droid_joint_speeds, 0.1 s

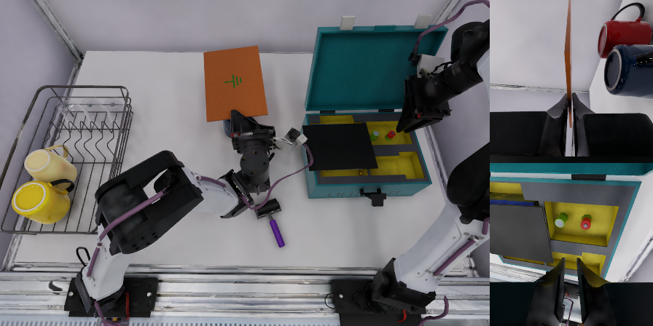R joints -16 116 111 -80 -14 -16, 368 -376 157, 15 21 -97, 4 -98 -21, 15. L joints -55 126 60 72 -58 91, 401 22 153, 100 7 4, 5 -7 -100, 4. Camera -1 0 728, 43 0 -90, 1 -100 0

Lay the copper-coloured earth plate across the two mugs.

[0.00, 0.00, 0.00, 0.00, 0.00, 0.00, 0.82, -0.02, 0.20, -0.03, 0.04, 0.01, 0.03, 1.00]
